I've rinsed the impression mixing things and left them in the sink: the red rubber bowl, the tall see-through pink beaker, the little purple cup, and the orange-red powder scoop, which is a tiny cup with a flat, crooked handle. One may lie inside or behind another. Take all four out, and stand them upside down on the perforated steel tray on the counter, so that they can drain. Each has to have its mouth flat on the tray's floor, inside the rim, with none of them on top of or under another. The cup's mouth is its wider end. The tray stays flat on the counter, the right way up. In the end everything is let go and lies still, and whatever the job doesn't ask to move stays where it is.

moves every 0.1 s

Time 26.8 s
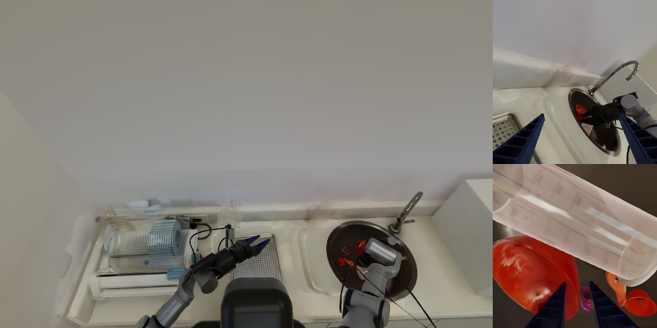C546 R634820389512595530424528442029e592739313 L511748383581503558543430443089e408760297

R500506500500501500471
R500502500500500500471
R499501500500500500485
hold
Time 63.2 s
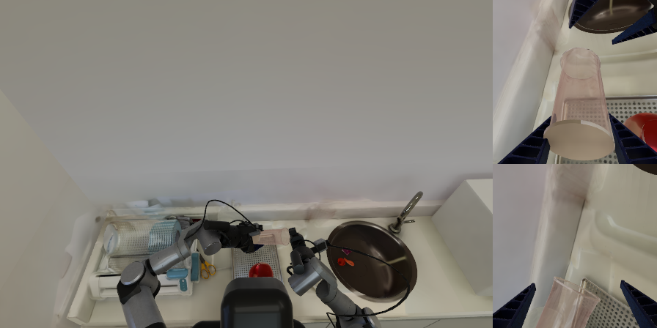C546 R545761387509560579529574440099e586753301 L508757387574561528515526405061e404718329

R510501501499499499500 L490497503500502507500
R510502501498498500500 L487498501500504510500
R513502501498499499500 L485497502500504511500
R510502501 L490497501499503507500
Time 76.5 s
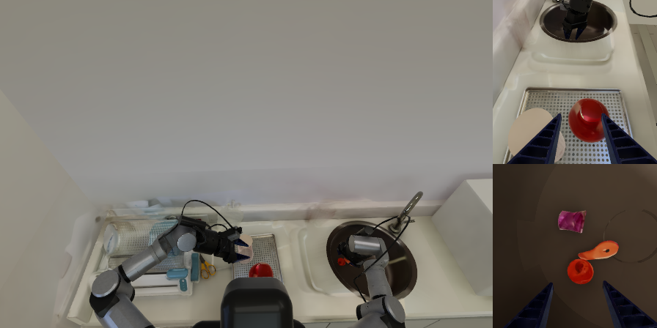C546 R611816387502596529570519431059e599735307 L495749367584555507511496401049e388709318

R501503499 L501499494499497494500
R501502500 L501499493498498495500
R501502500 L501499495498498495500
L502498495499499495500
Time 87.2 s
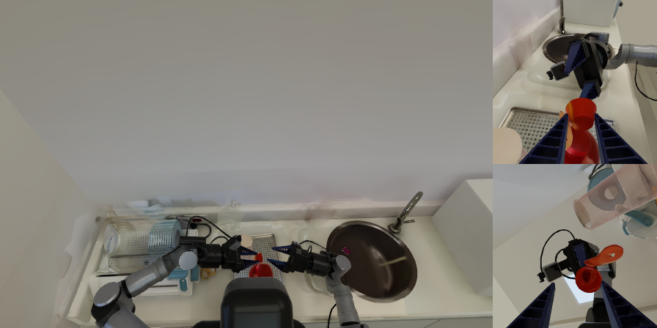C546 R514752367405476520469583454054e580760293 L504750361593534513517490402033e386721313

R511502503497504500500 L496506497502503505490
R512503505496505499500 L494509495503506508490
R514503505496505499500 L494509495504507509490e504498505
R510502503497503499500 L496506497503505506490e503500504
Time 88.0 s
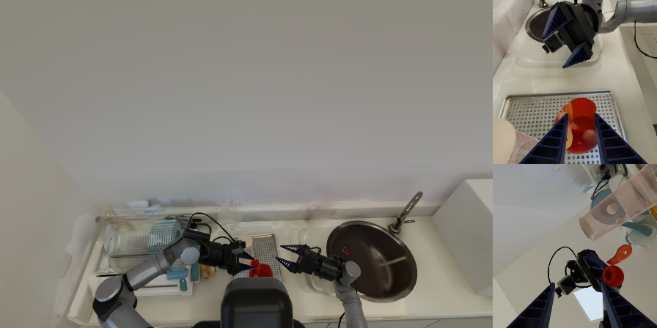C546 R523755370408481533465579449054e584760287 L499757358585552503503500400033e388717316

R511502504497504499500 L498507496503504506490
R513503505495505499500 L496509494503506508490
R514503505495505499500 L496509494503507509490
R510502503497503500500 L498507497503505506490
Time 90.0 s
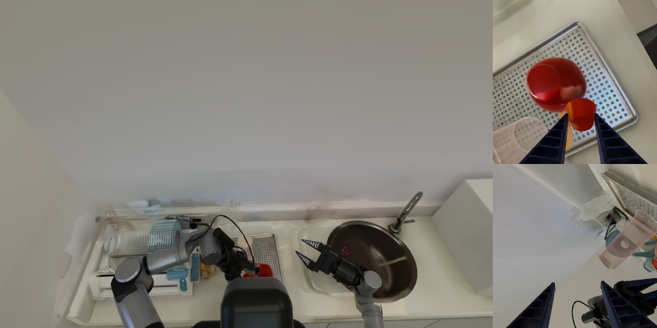C546 R547761379420499561453564439054e593755276 L491774351546588491460512409033e402711329

R510504503497503499500 L499505497503505506490
R513504505496504498500 L498508498504506507490
R515505506495505498500 L497509495503507509490
R511503504497504499500e500500496 L498506496502505507490
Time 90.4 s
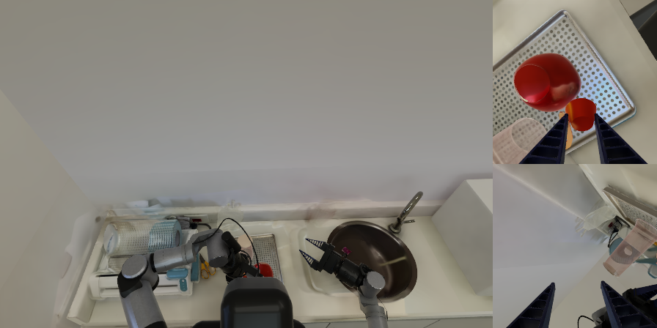C546 R552762381424504565451561438054e595753274 L490777349536593492452511413033e406710332

R510503503497504499500e500500496 L498506497503505506490
R512503504496504499500 L497508497503506508490
R514505505495504499500 L498508496503507509490
R511504504497503499500 L498506498503505506490
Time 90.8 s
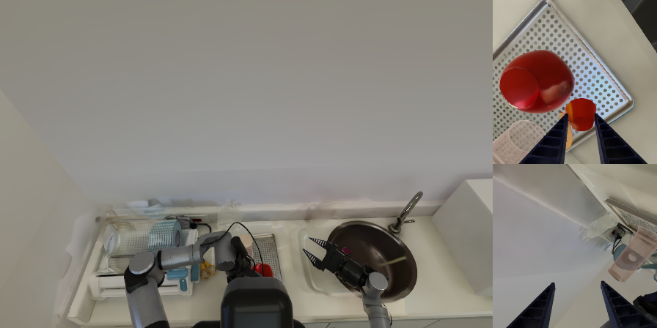C546 R556763383427508568448558438054e596752273 L489780348526596494444510418033e411710334

R511505504497504499500 L498506498503504506490
R513505505496505499500 L497507497503505508490
R512504504496504499500 L498507496503506508490
R511503503496503499500 L498506498503505507490
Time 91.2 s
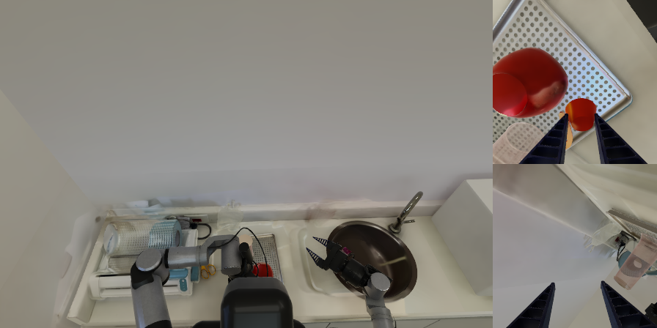C546 R561765385431513572445555437054e598751272 L488783347515599497437507422033e416709336

R510504503497503499500 L499506498502505506490
R509504503497503499500 L499505499502505505490
R509504503497503499500 L499505499502504505490
R507503502498503499500 L499504499502503505490
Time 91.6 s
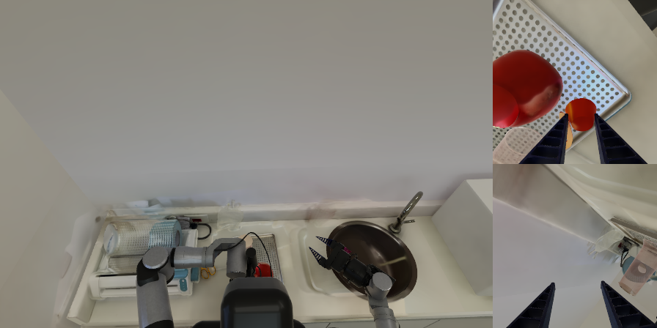C546 R564767386435516574443553438054e599750272 L488785347508600499432504427033e420709337

R506503502498503499500 L499504499502503505490
R506503502498502499500 L499503500502503504490
R505502501 L499503500502502503490
R505503501498501499495 L499502500
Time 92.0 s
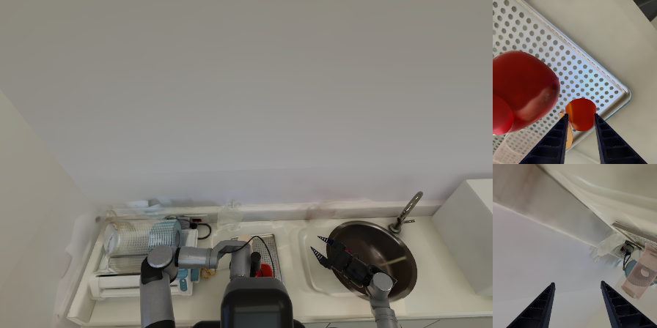C546 R566767387437519575442552438054e600749271 L487786346503600501430503429033e423709338

R505503502498502499495 L500501499501501502490
R504502502
R503502501499501500500 L500501500501502501490
R504503501498501500500
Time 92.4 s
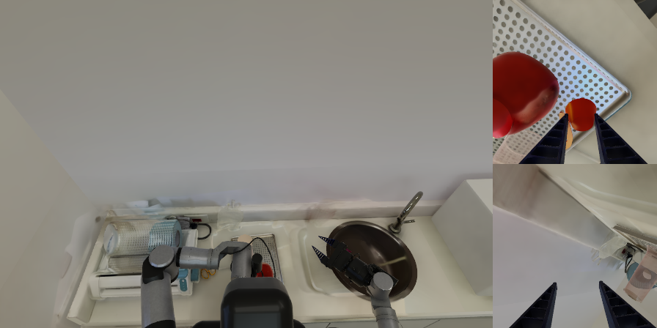C546 R568768387438520576441551438050e600748271 L487786346502600502429503430033e424709338

R505503501 L500501499500501502490
R505503501499502499500 L500501500
R504502502499502499500 L500502500501501502490
R503502501498501500500
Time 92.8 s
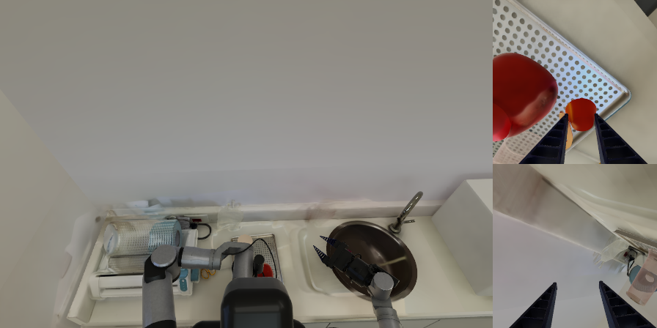C546 R569769388440522577440550438050e601748271 L487787346500600502428501430033e426709339

R503502501 L500501500501502501490
R504502501499502499500 L499501500
R504502501 L500501500501502502490
R503502500499501500500 L500501500
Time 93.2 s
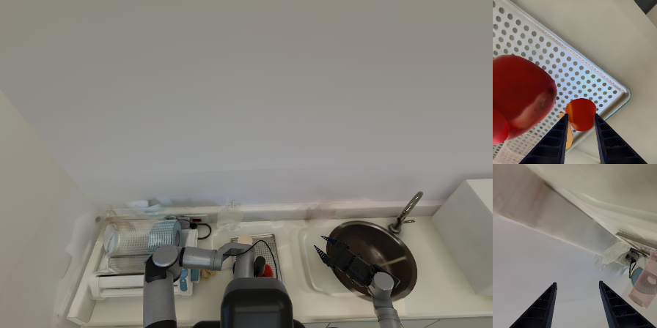C546 R571769388441523577439549438050e601747271 L487787346498600503427501432033e427709339

R502501500
hold
hold
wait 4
R504502502498501499500 L499506499500500499490
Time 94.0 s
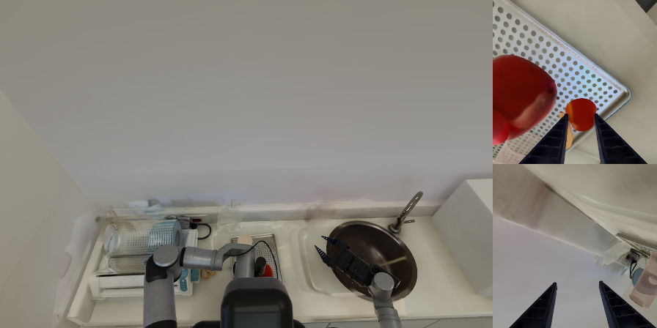C546 R571770388442524578438549438050e602747271 L487788346498600504427501432033e427709339

R508504503497502499500 L499512498500500498490
R506504503498502499500 L498512497
R507505503497503499500 L499509498500500498490
R510505504496503499500 L500509499501500497490
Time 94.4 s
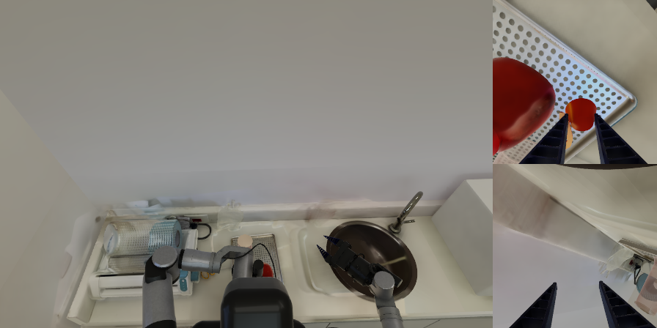C546 R575771390445528579436546439050e603745271 L487792346501600505426504432033e425711338

R511505504496503499500 L499508498
R511506505496504499500 L499506498
R511506505496504499500 L500504499500499499517
R511506504496504499500 L500502499500499499517
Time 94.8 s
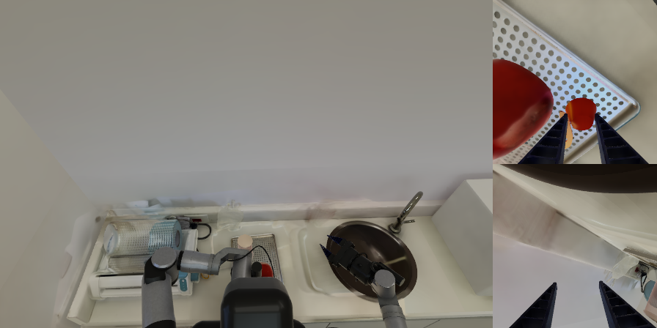C546 R579774391450534580433543439050e605742271 L487794346502600505427505432040e424712338

R511506504497504499500 L500501499499500500514
R511507503497504498500
R511508504496504499500 L500498499
R510507504496503499500 L501496499
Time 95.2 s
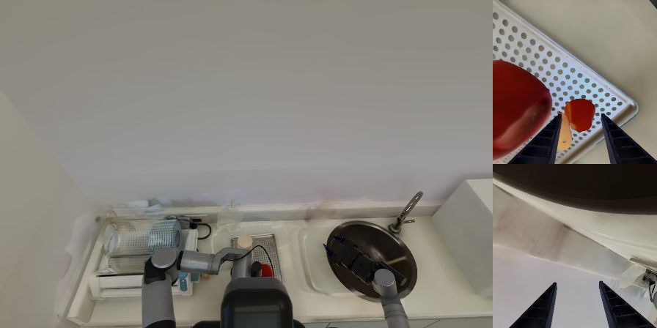C546 R584777393455539580430541441050e607740272 L487794345502600504427504432048e424712338

R511507504496504499500 L501492500
R511506504496504499500 L501490501
R510507504496503499500 L502489501
R511507504496504499500 L502489501
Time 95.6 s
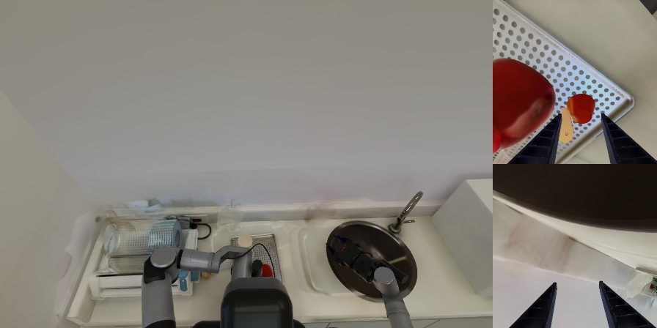C546 R588780394460544580427538443050e609737273 L488790345502600504427504432048e424710338

R511507504496504499495 L503488501
R510507504496503498495 L503488501
R510507505496504498500 L504488501497492496500
R510507504497504499500 L504488501494485493500
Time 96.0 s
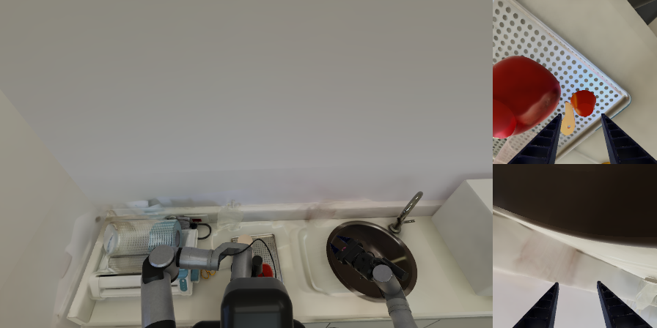C546 R593783396466550580425536445046e610734275 L489785345505600502432504427048e423709338

R510507503497503499500 L504489503493483492500
R511508504496504499500 L506489503493484491500
R510507505496504499500 L506489503493483491500e487509495
R509508504496504499500 L506490503493483492500e488510495
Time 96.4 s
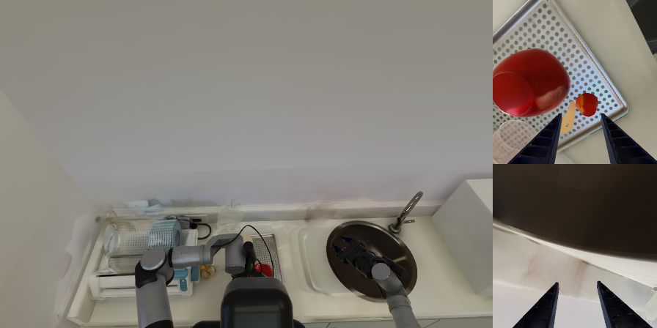C546 R597786397471555578422533447046e611731277 L491780346517598494453503412048e418710337

R510508504496504499500 L506490503493484492500
R510508503496503499500 L507489504493483491500
R510508503496503498500 L508490505492483491500
R510508504497504498500 L508490505492484492500
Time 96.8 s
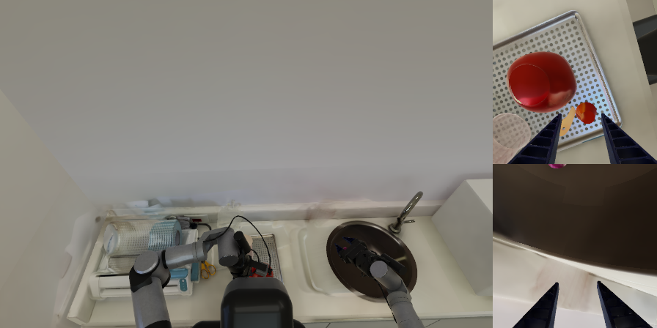C546 R601790398476560576419531450046e612729280 L494776347531594489475497403048e414712335

R509509504497504499500 L509490506493483492500
R509510503496504499500 L509491506493483492500
R510508503496504499500 L509491506493484492500
R509508503496503499500 L510491507493483491500
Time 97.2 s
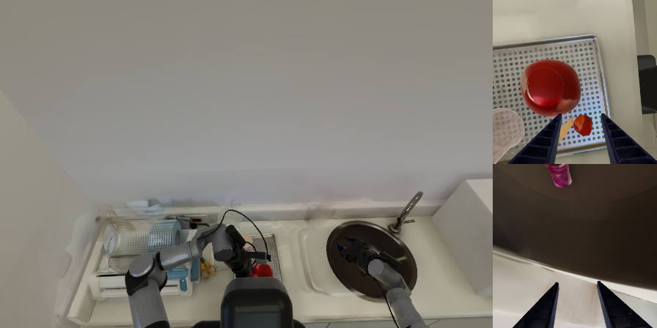C546 R605794399481564574417529453046e613727283 L499772350544589489499488401048e410714333

R509509503496503499500 L510492507493483491500
R509509503496504499500 L510493507493484492500
R506506502498502499500 L506495504496491495500e497509497
R505505502498502499500e498503504 L506495504496491495500e497510496
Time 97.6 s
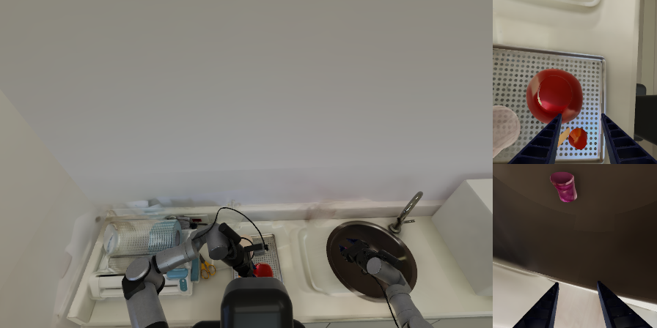C546 R609797399485568571415528455046e612726286 L502770352555583492517479404048e408717331

R506508502497503499500 L510494506493486493500
R503504503 L507496504496491495500
R504506502498502500500 L506496505496491495500
R506509502497503500500 L509494508494487493500
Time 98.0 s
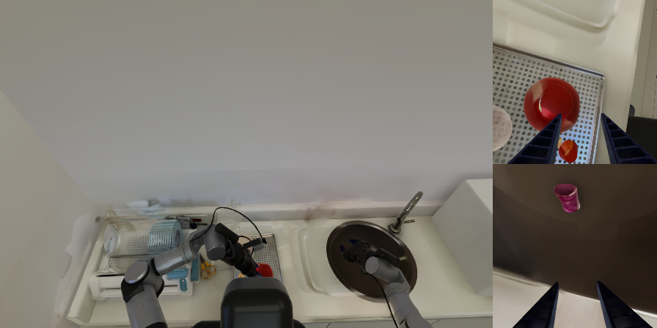C546 R611800400488571570413527458046e612726288 L506768354563578495531469410048e406719330

R504507502498502499500 L506496506496491495500
R503507501497502499500 L506496505496490495500
R505508501497503499500 L509494508495486493500
R505505502498502499500 L506497506496491495500
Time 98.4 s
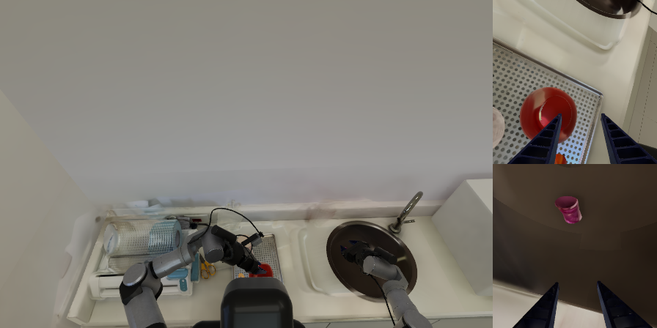C546 R613803400491574567412526460046e611726290 L509766357569573501542461418048e405722328

R505507502498502500500 L507497505496491495500
R505509502497503500500 L510495508494487493500
R503508501497503499500 L507496505496491495500
R503506501497502499500 L507497506496491495500
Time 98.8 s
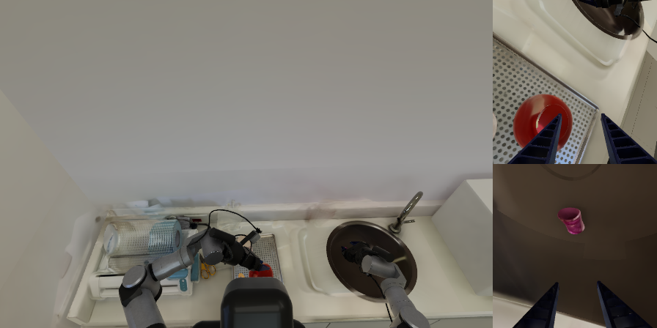C546 R615807400495576564411525463046e610726293 L512765360573567507551452429048e404724327

R505507501497502499500 L510495508494487493500
R504506501498502500500 L508497506496490495500
R502508501498502500500 L508497506496491495500e503512497
R504510501497503499500 L510496508494488493500e503514496
